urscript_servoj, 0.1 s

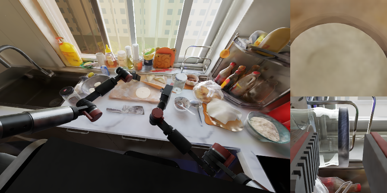R joints 138 -116 -141 -48 -64 70 -7, 632 -57 144, 96 -27 -1, 1 -1 100, 25. L joints -134 -96 121 -52 -2 54 -23, 785 254 38, 67 -10 -74, -15 -99 0, 70. Torso joints 520. Base. Head 12 50. Camera 109 13 625, 63 14 -76, 21 -98 -1
servoj([2.4159, -2.0298, -2.4527, -0.8325, -1.1149, 1.2261, -0.1247]) # right
rq_move(165) # right
servoj([-2.3468, -1.6674, 2.1037, -0.9073, -0.0282, 0.9393, -0.4077]) # left
rq_move(1) # left
set_torso([0.520])
set_base([0.000, 0.000, 0.0000])
set_head([0.2074, 0.8690])

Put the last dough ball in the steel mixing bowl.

rq_move(168) # right
servoj([-2.3466, -1.6684, 2.1037, -0.8990, -0.0276, 0.9301, -0.4107]) # left
rq_move(20) # left
set_base([0.000, 0.000, -0.0002])
set_head([0.2067, 0.8679])
